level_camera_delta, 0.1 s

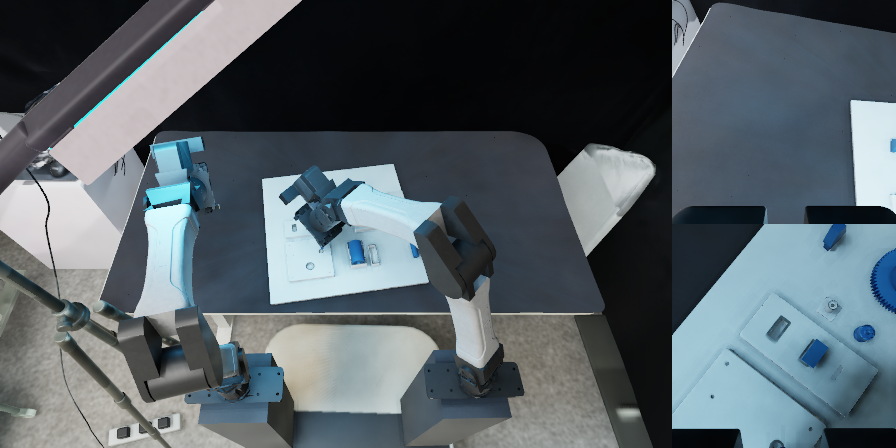R -34 860 511, -32 89 31, 70 0 72, 10. L -286 721 518, -16 70 69, 97 0 23, 0. Camera 917, 0 84 55, 100 0 0

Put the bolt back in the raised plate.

R536478535506513505490 L500500500500500500500
